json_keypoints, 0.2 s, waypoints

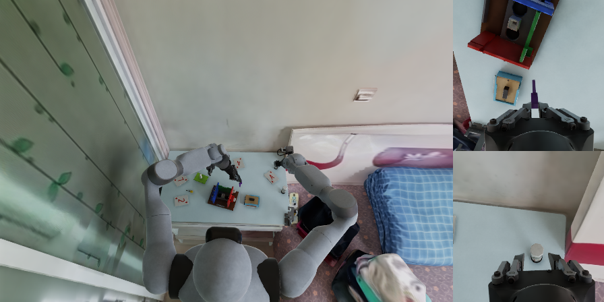R 701 -302 87, 51 10 -86, 17 -98 -1, 41. L 554 -63 123, -6 -49 -87, 99 11 -13, 12. Camera -103 -24 1396, 56 3 -83, 3 -100 -2
{"right": {"points": [640.2, -314.4, 189.7, 695.6, -272.0, 87.3, 706.2, -332.5, 86.4]}, "left": {"points": [561.4, -4.3, 228.0, 569.9, -61.1, 121.4, 538.8, -64.4, 125.4]}}

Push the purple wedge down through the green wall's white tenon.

{"right": {"points": [640.9, -315.5, 191.8, 696.4, -273.7, 89.2, 707.3, -334.8, 89.0]}, "left": {"points": [550.7, -1.6, 232.5, 551.5, -56.7, 125.5, 531.6, -55.9, 126.8]}}
